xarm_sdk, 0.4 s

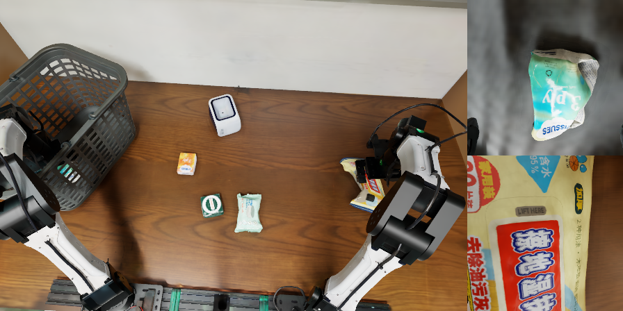R 370 -446 73, 7 -11 -99, 3 -99 11, 97. L 328 508 86, 4 4 -100, 66 -75 0, 89. Camera 1 -30 847, 48 2 -88, 7 -100 1
right.set_servo_cartesian([369.8, -445.7, 72.8, 173.6, -3.6, 2.4])
right.set_gripper_position(843)
left.set_servo_cartesian([327.5, 507.9, 85.8, -179.9, -2.9, 41.0])
left.set_gripper_position(773)

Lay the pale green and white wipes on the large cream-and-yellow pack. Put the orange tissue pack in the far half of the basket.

right.set_servo_cartesian([363.7, -439.0, 90.1, 172.8, -4.5, 2.4])
right.set_gripper_position(850)
left.set_servo_cartesian([343.1, 506.2, 159.3, -182.9, -9.7, 40.0])
left.set_gripper_position(780)
